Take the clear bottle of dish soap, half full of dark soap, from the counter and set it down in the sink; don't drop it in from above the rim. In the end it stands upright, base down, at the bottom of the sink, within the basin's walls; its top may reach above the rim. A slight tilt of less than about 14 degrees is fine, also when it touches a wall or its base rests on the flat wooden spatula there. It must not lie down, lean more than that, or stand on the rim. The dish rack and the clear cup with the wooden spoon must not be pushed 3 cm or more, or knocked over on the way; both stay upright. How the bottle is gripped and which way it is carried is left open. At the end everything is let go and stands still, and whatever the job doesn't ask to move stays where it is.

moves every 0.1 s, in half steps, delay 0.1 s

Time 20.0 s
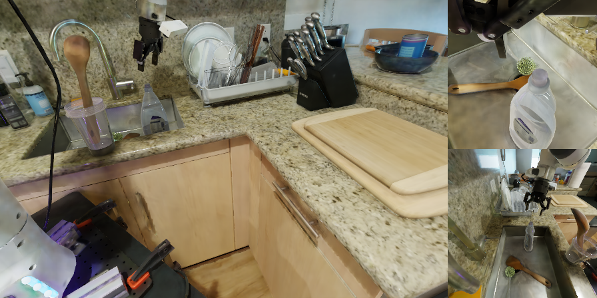C533 R426548464467594509472500404088e414451348

hold
hold
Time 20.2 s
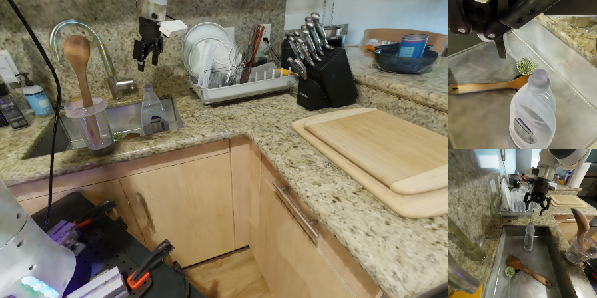C533 R426548464467594509472500404088e414451348

done
